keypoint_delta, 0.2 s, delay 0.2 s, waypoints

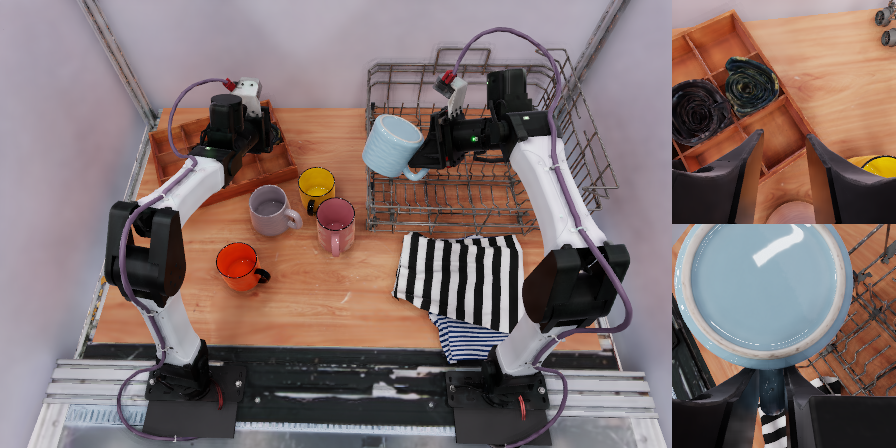R 145 677 542, -81 49 33, 55 41 73, 16. L -181 776 700, 23 44 87, 97 -9 -22, 36. Camera 948, -1 86 50, 100 2 0

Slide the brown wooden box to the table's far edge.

R519503507519532497499511479 L503506516455548489461548464
